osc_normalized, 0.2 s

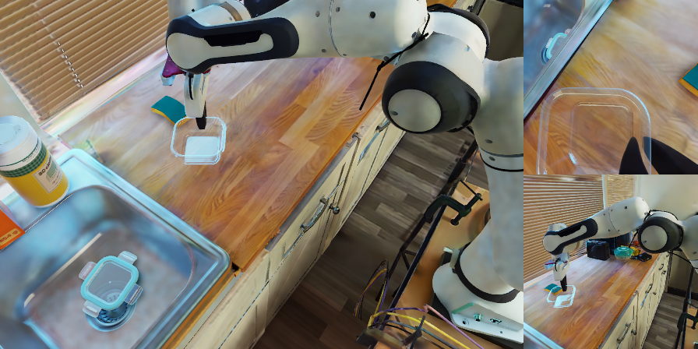R 702 -28 281, -9 20 -98, 45 -87 -22, 9. Camera 282 473 984, 26 -50 -82, -89 -46 0

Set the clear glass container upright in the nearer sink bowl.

[-0.031, 0.346, 0.056, 0.002, 0.011, -0.143, 1.00]
